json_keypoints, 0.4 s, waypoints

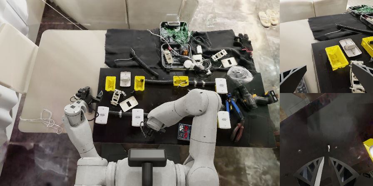R 265 -71 45, -1 -1 -100, 50 86 -1, 10. L 462 311 183, 77 -22 -60, -26 -96 1, 90. Camera 57 28 1248, 35 0 -94, 2 -100 1
{"right": {"points": [265.8, -70.5, 165.3, 257.2, -84.1, 45.5, 272.1, -58.6, 45.1]}, "left": {"points": [369.5, 337.3, 255.1, 447.3, 258.5, 183.3, 476.4, 364.4, 182.6]}}

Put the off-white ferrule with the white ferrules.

{"right": {"points": [267.2, -65.4, 162.8, 259.3, -78.9, 42.9, 273.8, -53.6, 42.7]}}
